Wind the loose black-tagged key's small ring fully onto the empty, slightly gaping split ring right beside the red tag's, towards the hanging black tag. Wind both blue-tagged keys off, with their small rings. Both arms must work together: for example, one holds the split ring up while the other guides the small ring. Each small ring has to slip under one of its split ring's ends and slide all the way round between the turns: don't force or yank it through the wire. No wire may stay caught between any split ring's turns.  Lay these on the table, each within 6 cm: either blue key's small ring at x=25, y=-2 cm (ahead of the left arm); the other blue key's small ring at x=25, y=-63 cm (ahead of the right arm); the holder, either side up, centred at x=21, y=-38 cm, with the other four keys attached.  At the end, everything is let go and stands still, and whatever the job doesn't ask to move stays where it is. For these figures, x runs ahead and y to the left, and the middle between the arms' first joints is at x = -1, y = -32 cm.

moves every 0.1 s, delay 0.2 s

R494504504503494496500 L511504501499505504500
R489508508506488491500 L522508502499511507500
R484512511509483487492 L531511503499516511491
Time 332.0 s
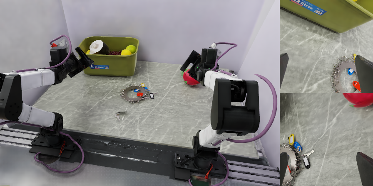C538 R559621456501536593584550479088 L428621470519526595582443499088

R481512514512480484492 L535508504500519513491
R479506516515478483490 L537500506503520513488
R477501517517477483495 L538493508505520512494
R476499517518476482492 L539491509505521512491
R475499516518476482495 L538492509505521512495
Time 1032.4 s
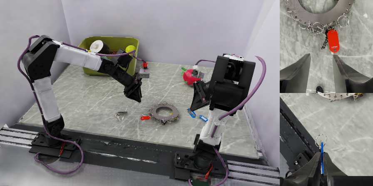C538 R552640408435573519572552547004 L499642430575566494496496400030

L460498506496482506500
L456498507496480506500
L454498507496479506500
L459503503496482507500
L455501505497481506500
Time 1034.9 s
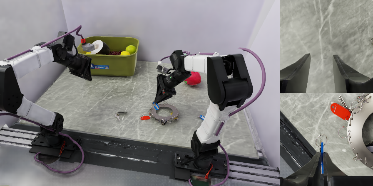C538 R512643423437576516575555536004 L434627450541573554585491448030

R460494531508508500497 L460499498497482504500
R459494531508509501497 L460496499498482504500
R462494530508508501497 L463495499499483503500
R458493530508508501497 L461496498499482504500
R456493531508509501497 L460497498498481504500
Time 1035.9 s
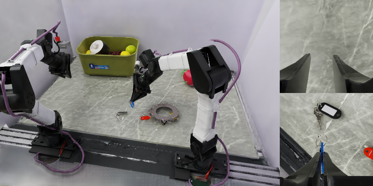C538 R485646431441578520580553529004 L408625453516576563598492485030

R454494526507508502497 L461502496496482503500
R457492527508508503497 L464501496496483503500
R455494526508508503497 L462501496496482503500
R454495524507508503497 L461500496496481503500
R457493524507507503497 L463501495496482503500
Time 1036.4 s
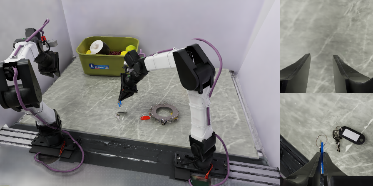C538 R470649435443579522582552526004 L395624454502577564600493505030

R454494523507507503497 L461501494497481503500
R454496522507508503497 L460501495497481503500
R458495521507508503497 L463500495497482503500
R457498519506508503497 L460499497498481504500
R456499518505508502497 L459498497498481504500
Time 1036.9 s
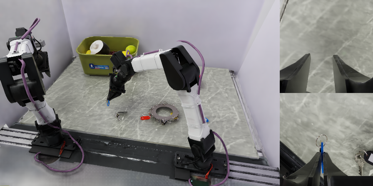C538 R455651439444579525583552523004 L381625453489579560597494525030

R459497519506507502497 L462497497499482504500
R457501517505507502497 L472497498499487504500
R458504514504507501497 L484497499500492504500
R462503514504507501497 L492497499500495504500
R466506513504507501497 L493496499500496504500
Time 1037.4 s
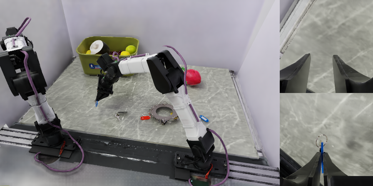C538 R440655442444579527583552520004 L370625453479581555591496542030

R472507511504507501497 L493497498500496504500
R474505512505507501497 L494497498500496503500
R476503512505507502497 L495497499500497503500
R479500511505506502497 L497497499
R484499510505505502497 L498497500
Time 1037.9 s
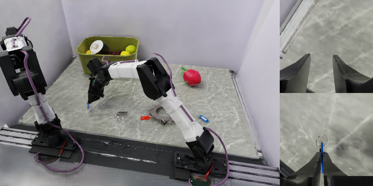C538 R429661443446579528584551516004 L369625453476580554590497544030

R489498510506504502497 L500497500
R492499510506504502497 L501498501
R493499510506503502497 L501498500
R492502509506503503497 L501499500
R492505509506503503497
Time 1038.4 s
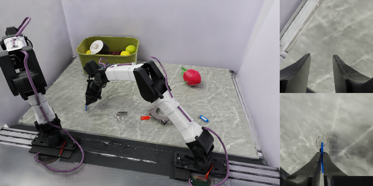C538 R427664443447580529585551514004 L368625452474580554589499546030

R492504509506503503497
R492500509506503503497
R491497510506503503497
R492496510506503503497
R492496509506503503497
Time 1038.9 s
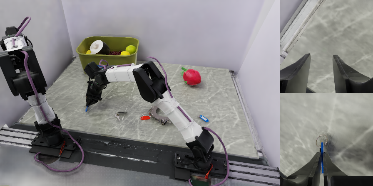C538 R427666443447580529585551514004 L368625452474580554589499546030

R492496509506503503497
R493497508505503502497
R494498505504502502497
R496498503
R498499502
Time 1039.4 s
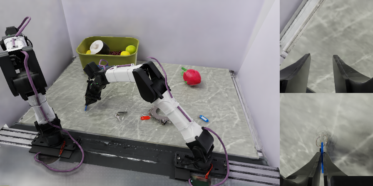C538 R425665445447578533584552514004 L368624452474580554589499546030

hold
hold
hold
hold
hold
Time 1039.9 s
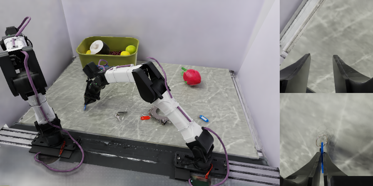C538 R425665446446577535584552515004 L368624452474580554589499546030

hold
R501502500
R501504500
R501503500
R500502500
R500500501500500500514
R499500501500500500507
R499500501500500500506
hold
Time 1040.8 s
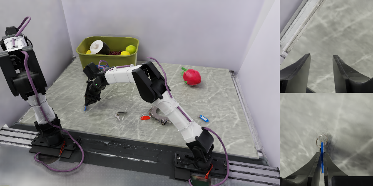C538 R425666445447577535584552514009 L368624452474580554589499546030

hold
R499498501
R499496501
R499496501500500501509
R499496501500500501509
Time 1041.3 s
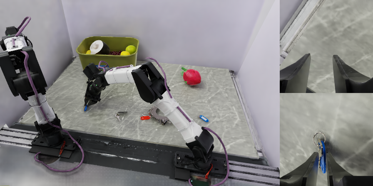C538 R425667445447578534585551514011 L368624452474580554589499546030

R499497501500500501507
R499497501
hold
hold
hold
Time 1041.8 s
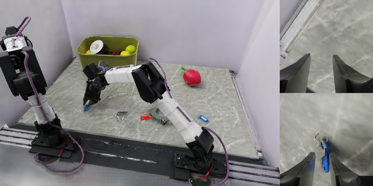C538 R425666446447577535584552514019 L368624452474580554589499546030

hold
hold
hold
hold
hold
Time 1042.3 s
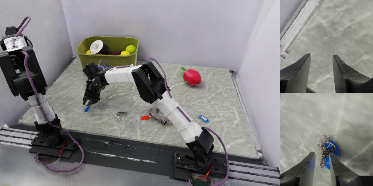C538 R425666446446577535584552514019 L368624452474580554589499546030

hold
R511492496500499502500
R521483492499498504500
R532476488499497506500
R535459491501497510500
R535456495503497513500 L514502501500507500500
R533456497505496515500 L527503503500514500500
R532461495505495515500 L539505502500520499500
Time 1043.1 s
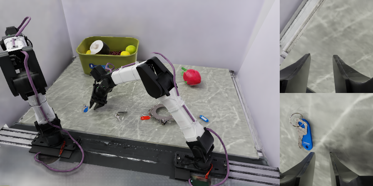C538 R437665440445579529583554510019 L368624452474580554589499545030

R533467493505494514500 L546506502500524499500
R534471491505494513505 L547508500500525498500
R535474491505494513505 L547510499499525498500
R535476490505494513505 L547512497499526498500
R535478490505494513500 L548513496498526498500
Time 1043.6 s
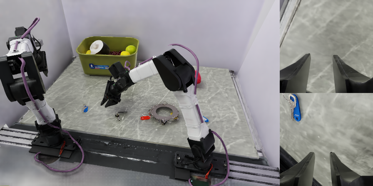C538 R452659437437573527577563510022 L380625454485578560597499525030

R536481489505493513500 L548513494498526498500
R536484488505493513500 L548513494498526498500
R536488487505493513500 L547514492498526498500
R535490486506493513500 L546514491498526498500
R535494484506492513500 L546515490499526498500
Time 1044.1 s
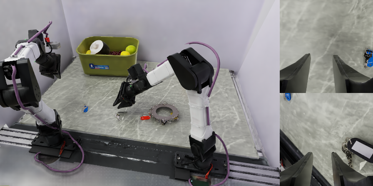C538 R468657433430566525570571510025 L397627454504578562600499495030

R534496484506492513500 L546514490499525498500
R521493488506493511500 L546515489499525498500
R508490493507493508500 L545513491500525498500
R498486496508494506500 L544514490500526498500
R496487496508494505500 L543514489500526498500
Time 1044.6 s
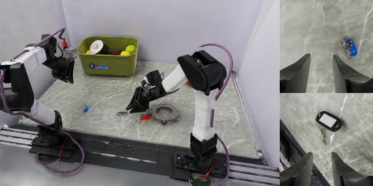C538 R482660428423560523563577509025 L413632451522579557594498466030

R498489496506495504500 L543514488501526498500
R499491495505496503500 L543515487501525498500
R499493496504497502500 L542516486500525498500
R500496497503498501500 L542515486500525498500
L541516485500525498500
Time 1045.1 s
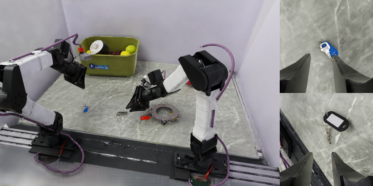C538 R482657428420555523559580515025 L430637446539579547578498437030

R500502498 L541518484499526498500
R500502499 L540521482499526498496
L539521481499526498500
L539521480499526498500
L539520479499526498500
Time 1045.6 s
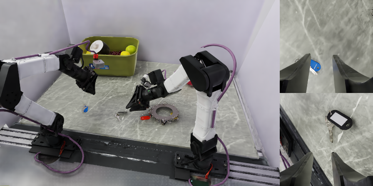C538 R482656428419554523558580517025 L443642441551579536559499419029

L528515484499519498500
L525514484499517498500
L522513485498516498500
L523515484498517498500
L518514485497514498500
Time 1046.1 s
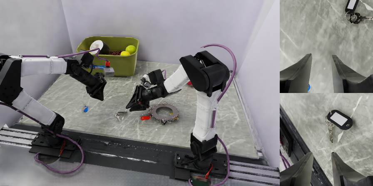C538 R482656428419554523558580517025 L454647436558578523537500407027

L514512486497512498500
L513510487497510498500
L513510486497511499500
L512511485497510499500
L511511486497510499500
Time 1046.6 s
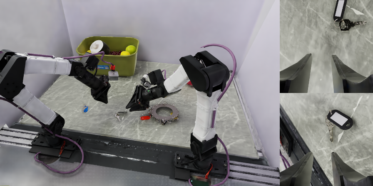C538 R482656428419554523558580518025 L459649434561578516526500403027

L510511486497509499500
L510511487496509499500
L508510487496508499500
L506509488496507499500
L504507490496505499500
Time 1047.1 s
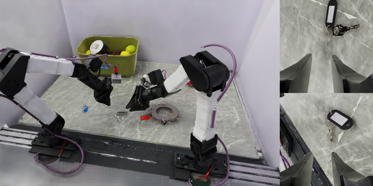C538 R482656428419554523558580518025 L463651432562578512518501402027

L503507490496505499500
L502507490496504500500
L502507490496504500500
L501506491496503500500
L500505493497502500500
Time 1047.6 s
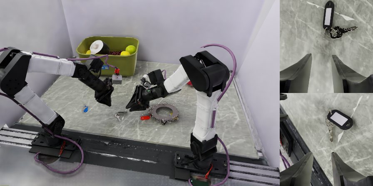C538 R482656428419554523558580518025 L464652431563577509515500401027

L500502496
L499501498
hold
hold
R499501500506495498500 L496500498501494498500
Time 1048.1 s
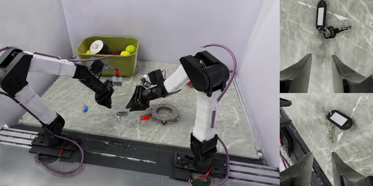C538 R482657428419554523558580517025 L464653429563577506513497401027

R498502501512491496500 L494500497502487496500
R498503502517487494500 L492499497504481493495
R497502504521485493500 L493493502507477492495
R498503505522484492500 L494490509508474491500
R498504505523484491500 L494491511508472491500
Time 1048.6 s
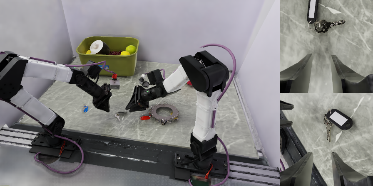C538 R481657427419555522559576527025 L461655425565576510520496402024

R498505505523484491500 L493492511507471491500
R499505505524484491500 L492492511507470491500
R499505505524483491500 L492491512507469490500
R499504506524483491500 L491491513507468490500
R498503507524483491500 L490491513507468490495
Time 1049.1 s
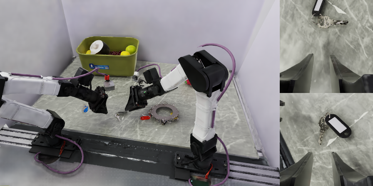C538 R480658427421557521558560555025 L459655422566569530542500409023

R498503507524483491500 L488491514507468489495
R499504506524484491500 L487490514507467489500
R499504506524484491500 L486490514507466489500
R499504507524484491500 L489490515506472491500
R499503507524483491500 L490491516505478493500
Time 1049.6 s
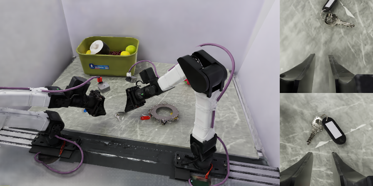C538 R479660428423560521550538578025 L456656421561561550563500423018

R498502508524483492496 L491492517504483495500
R498501508524483492500 L493491515504487496500
R497501508524483492500 L495491513504489496500
R497501508524483492500 L496491512504491496500
R497501508524483492500 L497492510503493497500
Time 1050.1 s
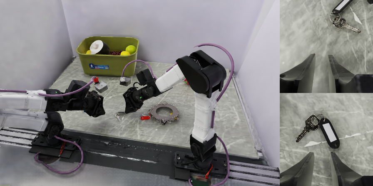C538 R479662428425562521536512592022 L455655421556558560573499432018

R497501508524484492500 L498494508503495497500
R497502508524484492500 L499496505502497499500
R497502508525484492500 L499498503
R498503508525483492500
R499504507525483492500
